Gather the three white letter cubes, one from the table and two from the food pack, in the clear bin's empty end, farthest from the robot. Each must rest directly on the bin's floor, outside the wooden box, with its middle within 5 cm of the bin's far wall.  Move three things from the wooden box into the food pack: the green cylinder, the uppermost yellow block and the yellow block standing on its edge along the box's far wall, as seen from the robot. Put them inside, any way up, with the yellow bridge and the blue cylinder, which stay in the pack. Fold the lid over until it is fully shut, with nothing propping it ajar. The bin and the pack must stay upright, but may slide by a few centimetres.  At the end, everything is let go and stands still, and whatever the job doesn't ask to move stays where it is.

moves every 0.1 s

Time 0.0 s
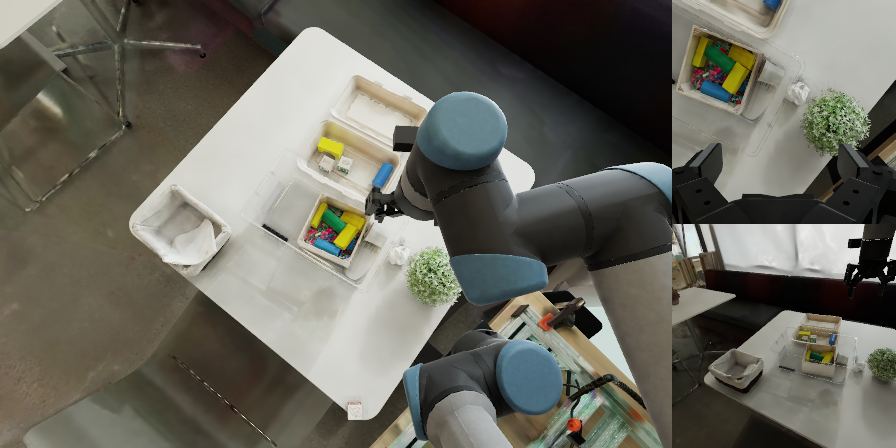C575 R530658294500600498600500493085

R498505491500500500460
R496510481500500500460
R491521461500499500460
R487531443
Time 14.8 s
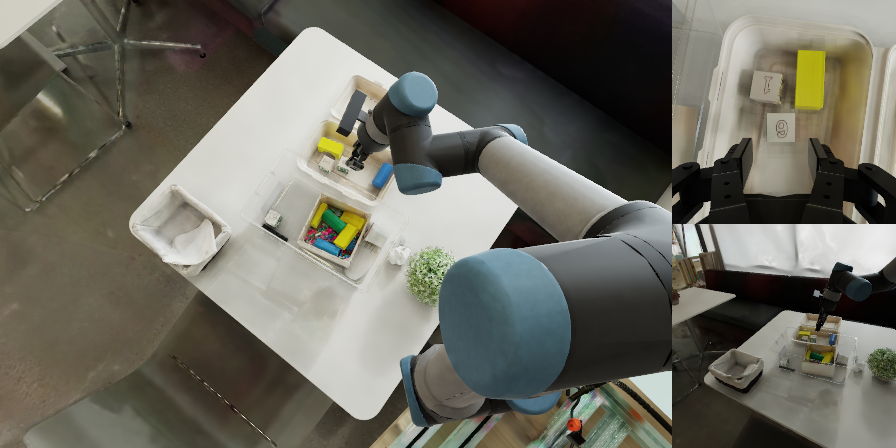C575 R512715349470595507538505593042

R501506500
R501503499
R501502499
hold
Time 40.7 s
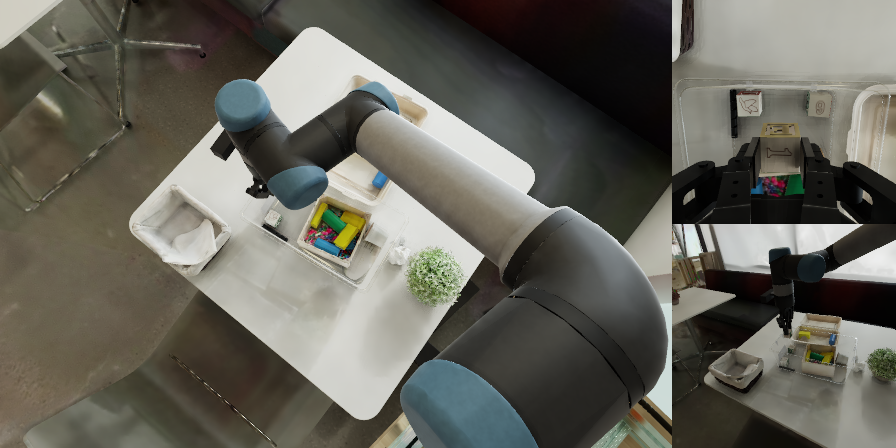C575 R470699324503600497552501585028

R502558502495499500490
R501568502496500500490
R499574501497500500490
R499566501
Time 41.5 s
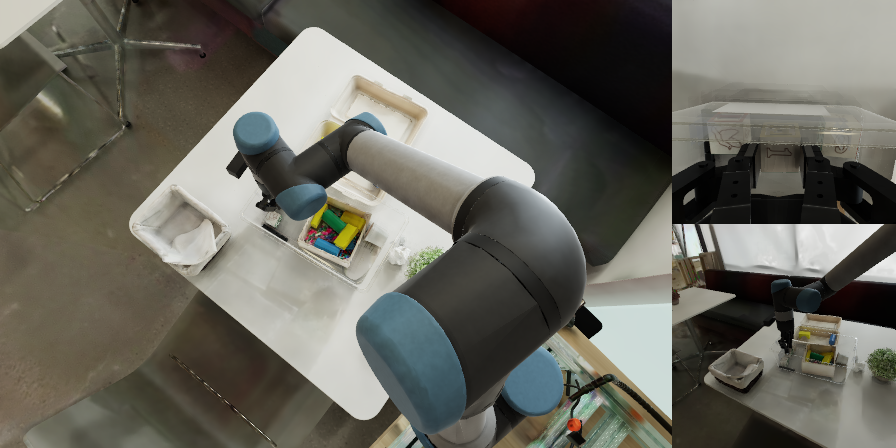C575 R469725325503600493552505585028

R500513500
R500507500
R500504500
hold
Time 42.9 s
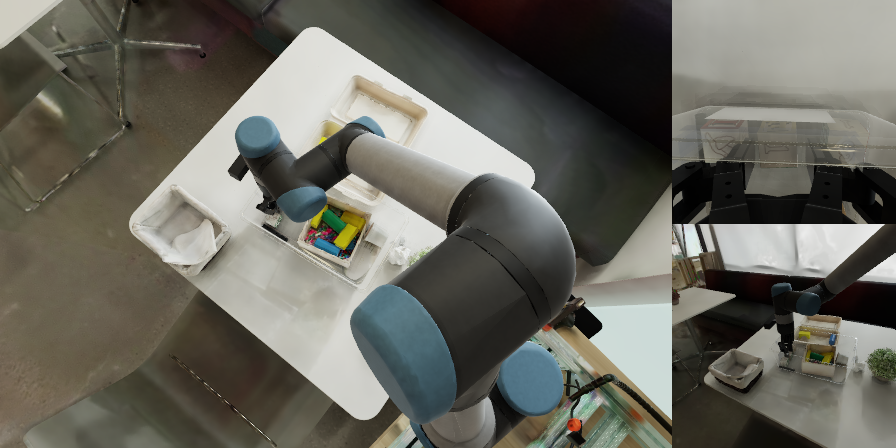C575 R469728325503600492552505585038

R502483500503503500500
R510470497507506500500
R517460494510508499500
R529459487512510499500
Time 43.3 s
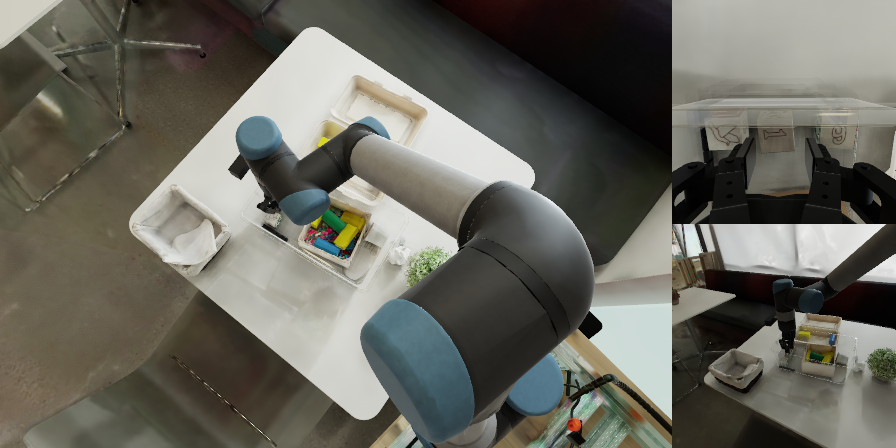C575 R471724324503600495555502584038

R539461481513511499500
R542471479512510500500
R541480479511509500500
R542488479509508500500
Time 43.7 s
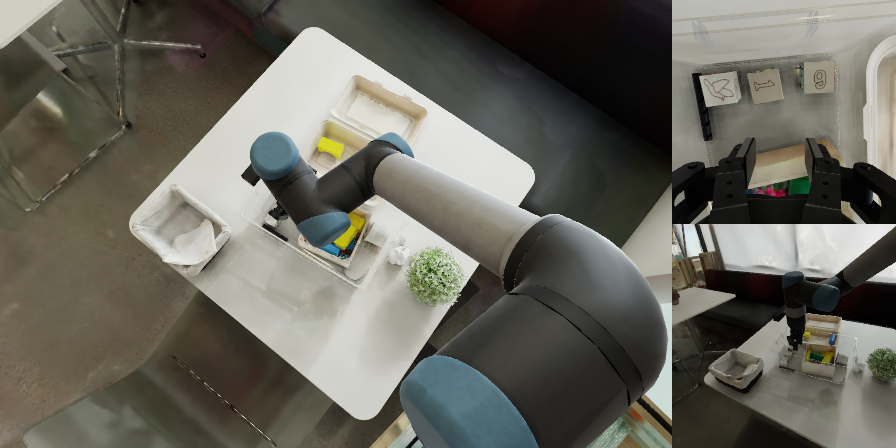C575 R480716319504600506562493578038

R543493479508507500500
R546497477508508500500
R549500476509508500500
R542503481510509500500
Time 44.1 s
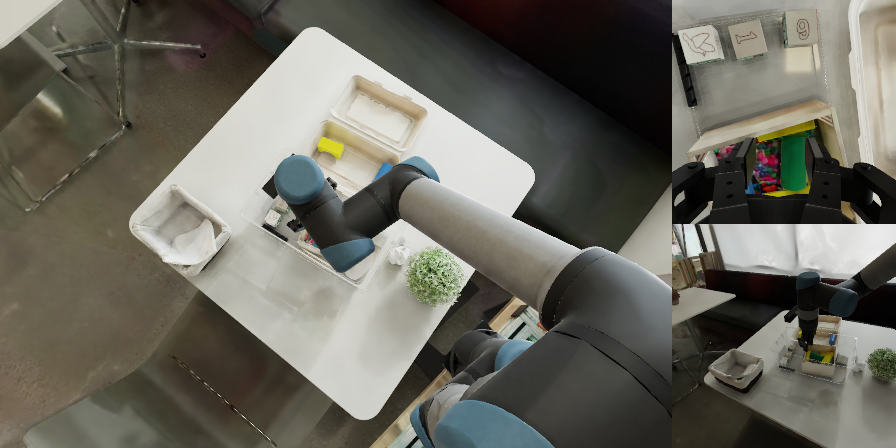C575 R491715313505599512567488574038

R535505486510509500500
R523504492508507500500
R514502496506505500500
R508500499504503500500
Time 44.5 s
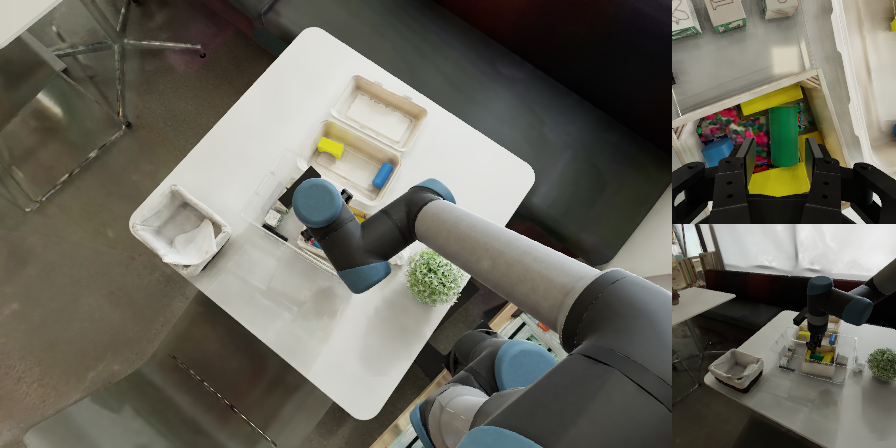C575 R497717311506598518571483569038

R504499500
R502498501
R501498501
R500498501
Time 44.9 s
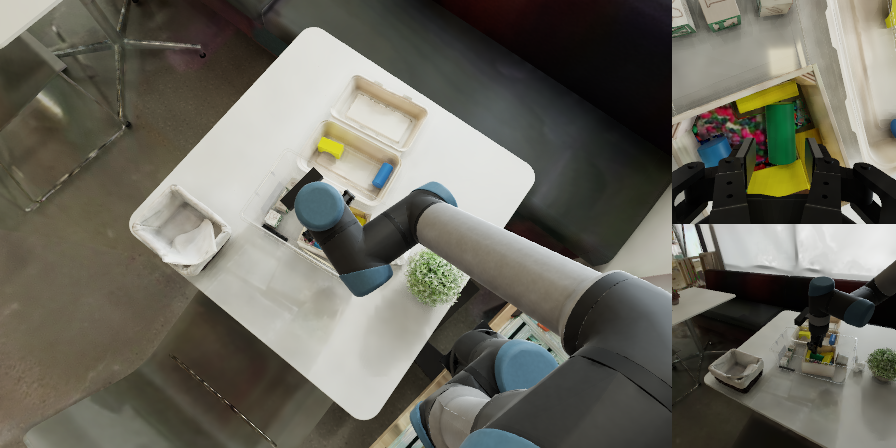C575 R498717311506598519572482568038

R500498501
hold
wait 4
R501512501499497500500
R503523502499495500500
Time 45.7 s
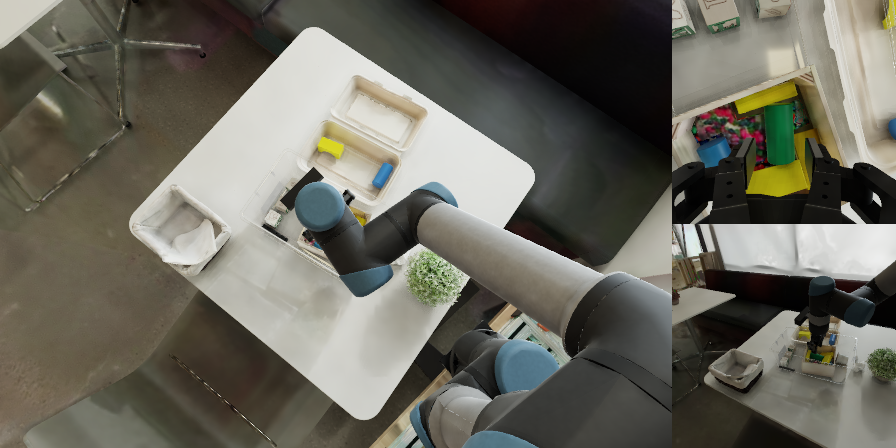C575 R498717311506598520571482568038

R504533504499495500500
R504539505500497500500
R504536505
R503532504
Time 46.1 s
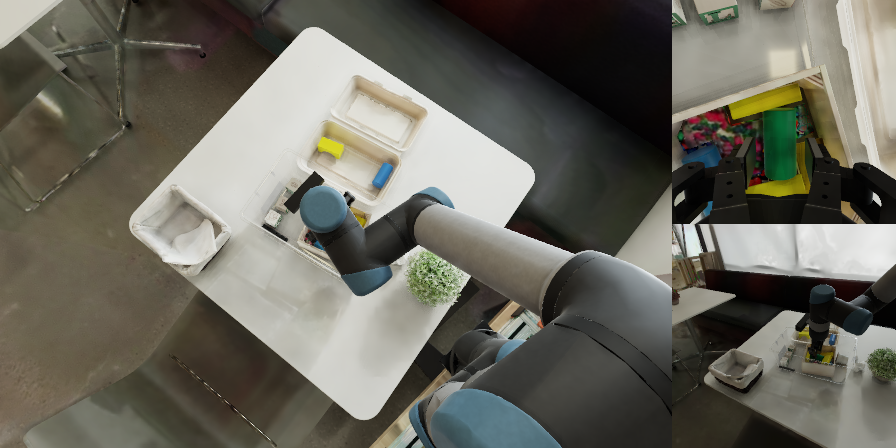C575 R499724312505598520569482570038

R503523503
R502515502
R502509501
R501506500
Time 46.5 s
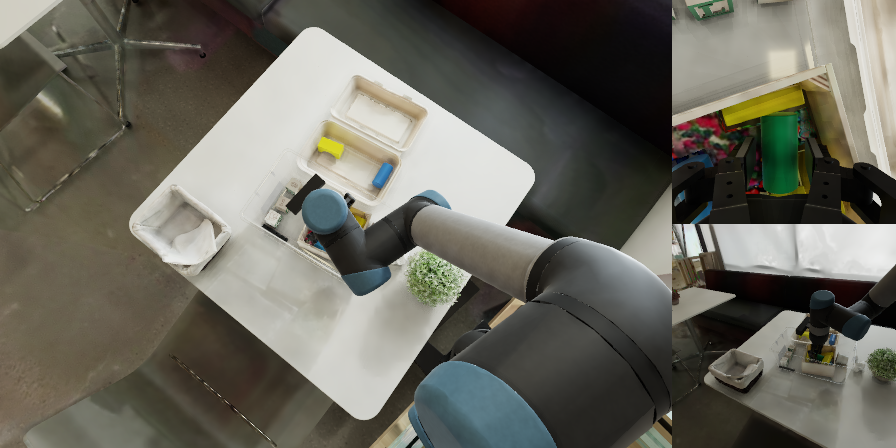C575 R499728313505598520569482570038

R501504500
R501503499
R501503499
R501502500
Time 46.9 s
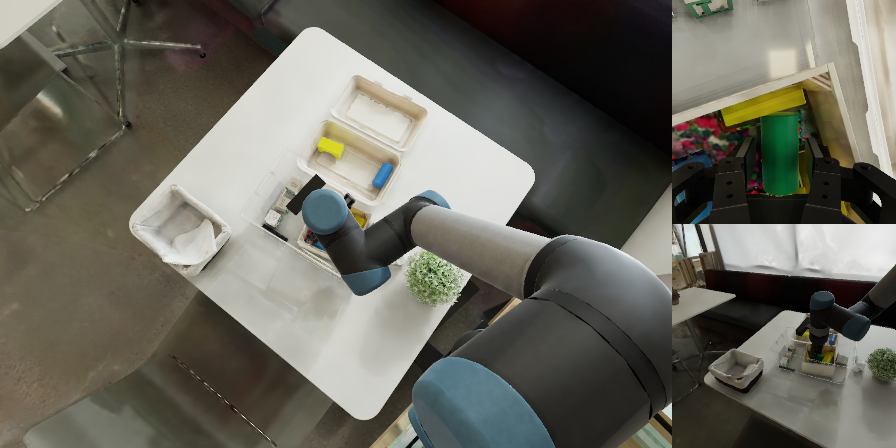C575 R499729313505598520569482570038

hold
hold
hold
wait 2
R500499500500500500462
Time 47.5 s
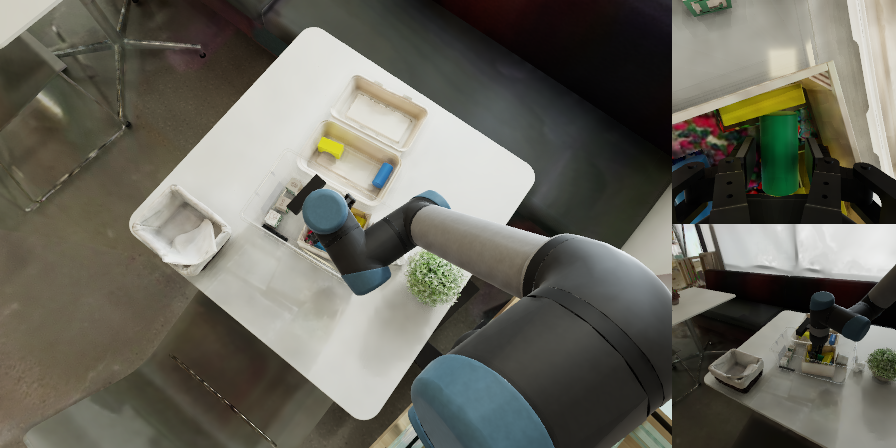C575 R500729313505598520569482570038

R500498500500500500462
R500498500500500500462
R500498500
R500498500500500500472
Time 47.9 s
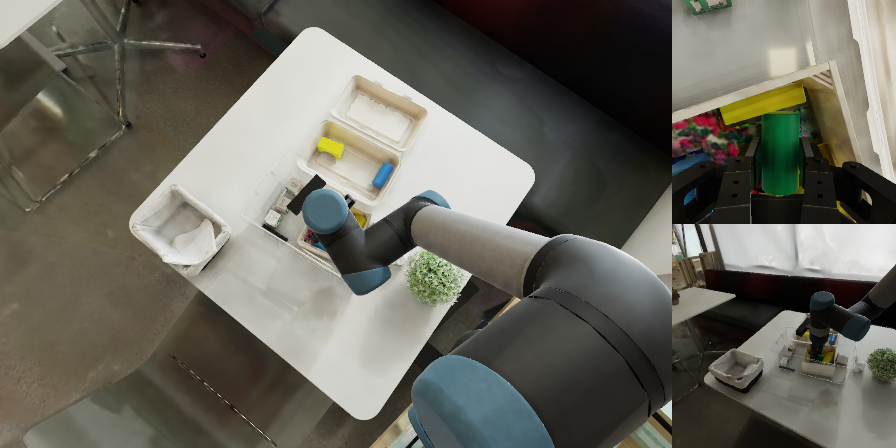C575 R500729312506598520569482570027

R499497500500500500473
R500492501500499500473
R501486502500499500473
R502473504499498501490
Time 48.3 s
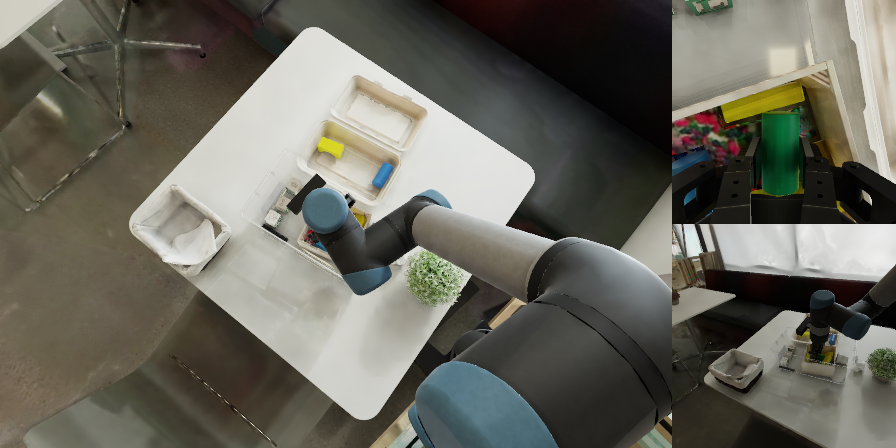C575 R500728312506598519569482570027

R504463505
R508444510498496502490
R512428515497495502490
R518418524496494503490
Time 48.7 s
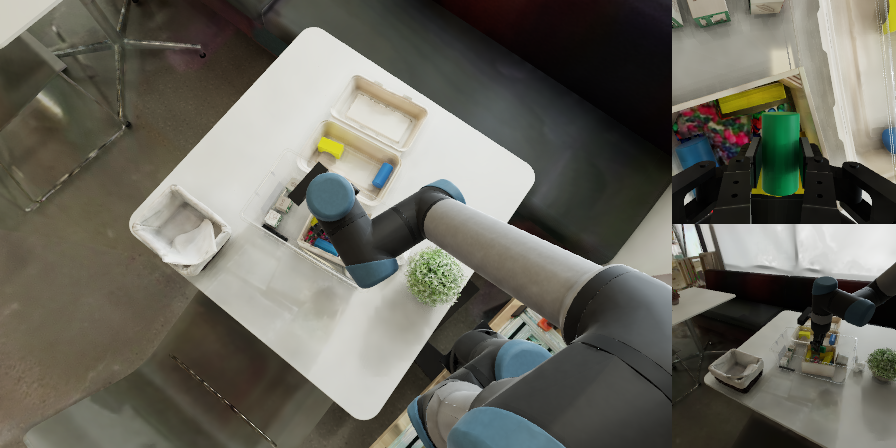C575 R502716314504598518567484573027

R524413533496493503490
R528424541495492504490
R531436547496492504490
R529455545496493503490
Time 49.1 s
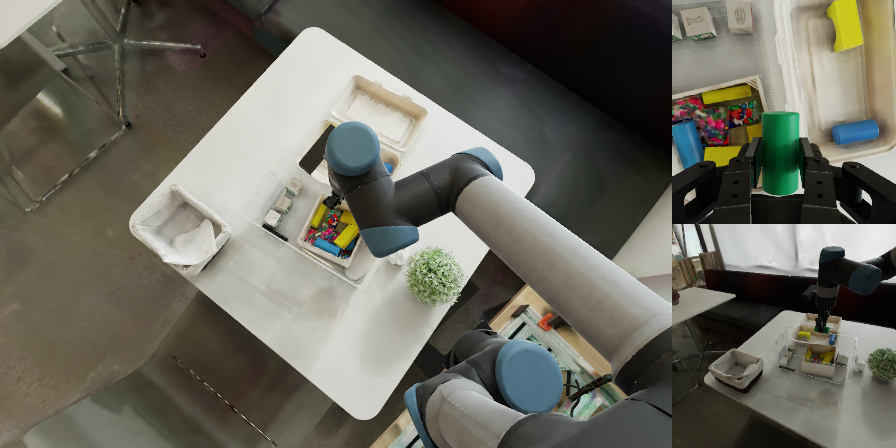C575 R508698323500599514563489577027

R526471542497494503490
R523484539497495502490
R522493537498496502490
R524506543497496502490
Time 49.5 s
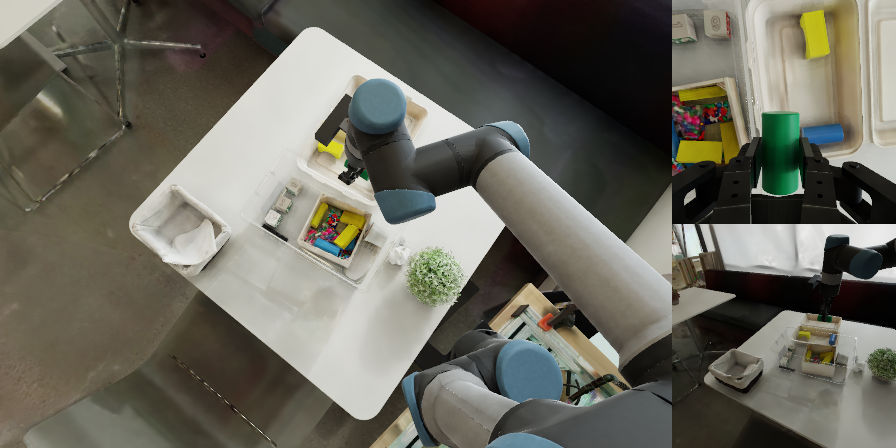C575 R514692333498599512559492580027

R526517549497495502490
R524535549496494503490
R522549548496493503490
R515559538496493503490
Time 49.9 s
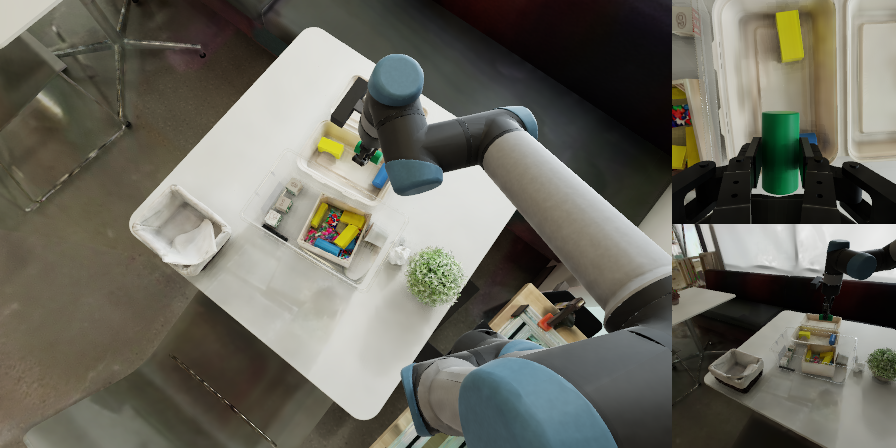C575 R520699344495600508556496583027

R510564529496494503490
R505556519497495502490
R502548512497496502490
R500534506498498501490
